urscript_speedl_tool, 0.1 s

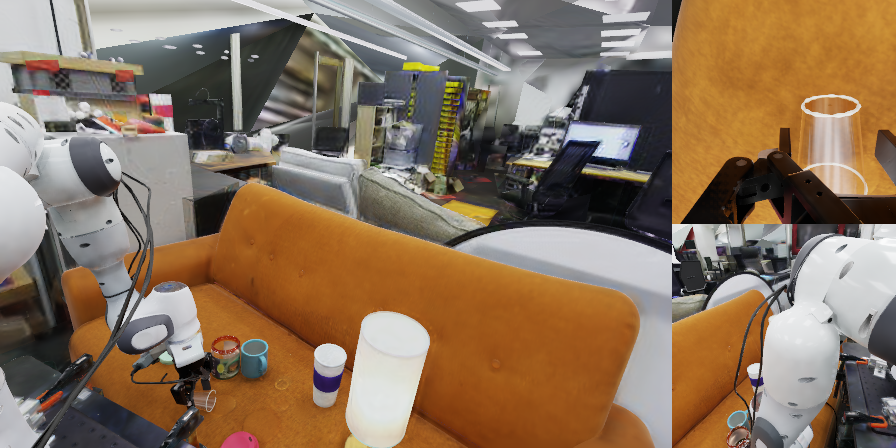R -325 785 688, 13 99 -4, 22 1 98, 63. Camera 820, 2 34 94, 100 -7 0

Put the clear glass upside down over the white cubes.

speedl(in_tool([0.016, -0.001, 0.000, 0.02, -0.70, -0.01]), a=5)
rq_move(71)
